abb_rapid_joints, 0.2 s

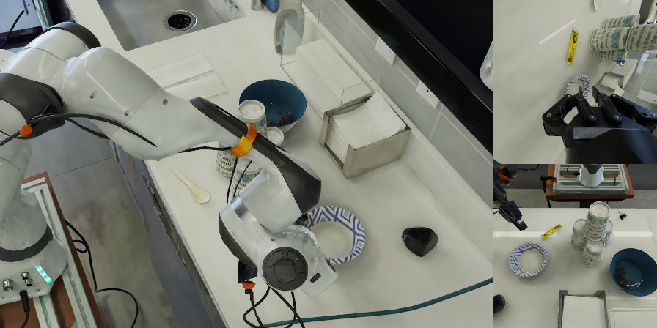R joints -28 18 -18 -112 54 112 -42, 522 -303 116, 44 52 -74, 37 64 67, 25. Camera 112 -854 1158, 29 57 -77, 90 -44 2
MoveAbsJ [-28.5,18.1,-18.1,-112.0,53.9,112.3,-41.6], vmax, fine, tool0;
g_MoveTo 25.4;

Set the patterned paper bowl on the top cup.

MoveAbsJ [-34.2,29.9,-17.2,-100.8,60.4,104.2,-43.2], vmax, fine, tool0;
g_MoveTo 26.0;
